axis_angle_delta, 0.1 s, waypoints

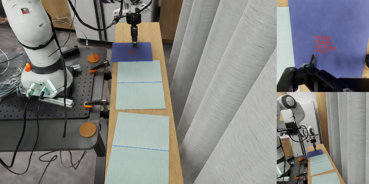R 347 258 41, 1 -34 -94, -1 94 -34, 87. Camera 340 -615 748, 2 62 -79, 100 -3 0

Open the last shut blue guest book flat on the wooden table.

position: -0.1 0.2 -0.4; rotation: 0.07 0.10 -0.99 0.8; gripper: 8.7
